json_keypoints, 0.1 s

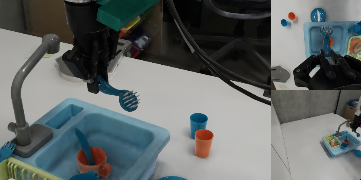R 581 -80 236, -5 -4 -100, 11 99 -4, 27. Camera 238 503 645, 35 -77 -53, -91 -42 0
{"arm": {"points": [586.9, -75.6, 355.3, 578.2, -103.4, 236.6, 583.5, -57.0, 234.5]}}

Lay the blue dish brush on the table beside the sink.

{"arm": {"points": [593.9, -112.7, 349.4, 583.2, -128.5, 230.5, 583.9, -108.5, 229.5]}}
